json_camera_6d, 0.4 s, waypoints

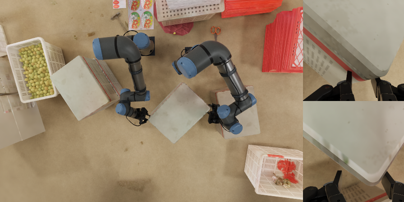R 451 60 1262, -22 -35 91, 6 -93 -35, 61. L -23 138 1334, 63 27 72, -13 96 -25, 31. Camera 1617, -11 13 -99
{"right": {"position": [0.451, 0.060, 1.262], "rotation": [-0.974, 0.023, -0.225, 0.059, -0.935, -0.350], "gripper": 0.061}, "left": {"position": [-0.023, 0.138, 1.334], "rotation": [0.763, -0.064, -0.643, -0.130, 0.959, -0.250], "gripper": 0.031}}

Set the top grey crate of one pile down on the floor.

{"right": {"position": [0.446, 0.044, 1.315], "rotation": [-0.972, 0.024, -0.235, 0.061, -0.935, -0.350], "gripper": 0.047}, "left": {"position": [-0.022, 0.121, 1.383], "rotation": [0.757, -0.069, -0.650, -0.128, 0.959, -0.251], "gripper": 0.000}}
